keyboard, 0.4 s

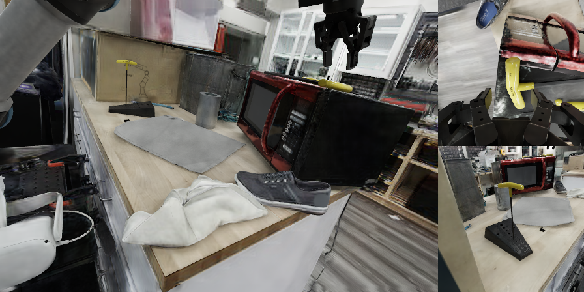R 284 -50 547, 39 90 17, -40 0 92, 56. Camera 301, 7 37 93, 98 -18 0

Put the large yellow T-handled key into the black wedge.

> f11 w2 x6
